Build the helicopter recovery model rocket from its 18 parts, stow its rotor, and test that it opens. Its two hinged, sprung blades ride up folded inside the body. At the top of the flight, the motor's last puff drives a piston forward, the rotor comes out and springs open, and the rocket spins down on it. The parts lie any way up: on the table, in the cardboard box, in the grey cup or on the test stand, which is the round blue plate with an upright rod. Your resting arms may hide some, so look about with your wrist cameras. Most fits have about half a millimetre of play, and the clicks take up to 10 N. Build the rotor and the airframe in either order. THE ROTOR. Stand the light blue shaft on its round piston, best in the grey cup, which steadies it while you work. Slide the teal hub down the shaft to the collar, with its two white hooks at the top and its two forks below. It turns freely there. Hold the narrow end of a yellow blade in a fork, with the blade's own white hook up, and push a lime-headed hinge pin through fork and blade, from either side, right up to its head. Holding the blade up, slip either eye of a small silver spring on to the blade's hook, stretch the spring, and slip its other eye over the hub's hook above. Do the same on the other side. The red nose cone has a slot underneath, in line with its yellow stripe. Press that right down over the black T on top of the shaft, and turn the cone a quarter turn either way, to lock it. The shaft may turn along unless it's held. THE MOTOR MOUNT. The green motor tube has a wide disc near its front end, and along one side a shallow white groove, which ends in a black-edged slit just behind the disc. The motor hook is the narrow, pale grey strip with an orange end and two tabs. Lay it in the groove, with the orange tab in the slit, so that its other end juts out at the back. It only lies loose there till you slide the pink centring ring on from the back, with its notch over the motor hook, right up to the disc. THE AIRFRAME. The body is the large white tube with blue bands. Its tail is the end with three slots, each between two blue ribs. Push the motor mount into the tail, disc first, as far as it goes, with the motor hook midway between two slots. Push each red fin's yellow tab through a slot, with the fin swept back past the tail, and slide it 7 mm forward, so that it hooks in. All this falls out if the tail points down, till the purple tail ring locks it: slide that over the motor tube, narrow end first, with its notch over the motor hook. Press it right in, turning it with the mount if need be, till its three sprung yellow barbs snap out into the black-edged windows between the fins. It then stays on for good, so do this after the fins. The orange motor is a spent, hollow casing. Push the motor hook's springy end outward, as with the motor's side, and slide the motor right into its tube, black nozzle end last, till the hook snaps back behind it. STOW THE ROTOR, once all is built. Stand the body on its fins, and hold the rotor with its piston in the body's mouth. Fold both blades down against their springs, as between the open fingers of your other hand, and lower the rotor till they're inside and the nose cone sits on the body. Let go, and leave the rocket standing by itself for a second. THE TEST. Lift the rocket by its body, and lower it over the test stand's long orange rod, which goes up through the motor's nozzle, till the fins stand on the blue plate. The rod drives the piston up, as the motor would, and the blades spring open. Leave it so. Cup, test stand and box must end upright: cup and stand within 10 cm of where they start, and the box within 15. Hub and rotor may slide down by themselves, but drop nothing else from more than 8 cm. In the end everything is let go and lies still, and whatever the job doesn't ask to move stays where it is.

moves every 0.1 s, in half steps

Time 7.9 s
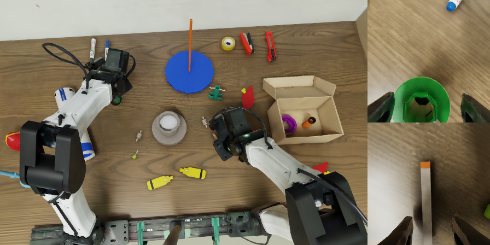C570 R531703306486595527583497556033 L435686352469585543578497563054

R507516476494500498500 L497532478490502497500
R505510484 L499526480492502498500
R502504494 L501516488
L502506496
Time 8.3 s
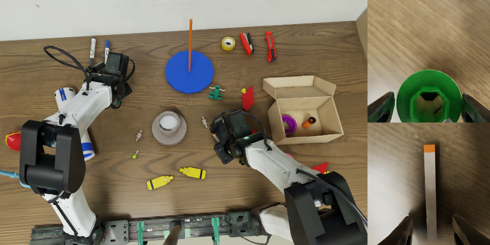C570 R532704304487596525583497556033 L434689349469586540578499562054

L502504498
L500504498
L500504496
L500504496
R500500500500500500467 L502504496498500500460
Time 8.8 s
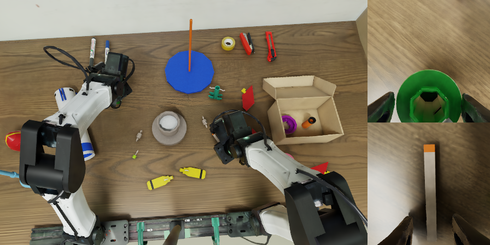C570 R532704304487596525583497556022 L434689350469586540578499562044

R500500500500500500467 L502504496498500500460
R500500500500500500490 L502502496498500500467
R500500500500500500495 L502504496498500498471
R500500500500500500495 L502504496498500498471
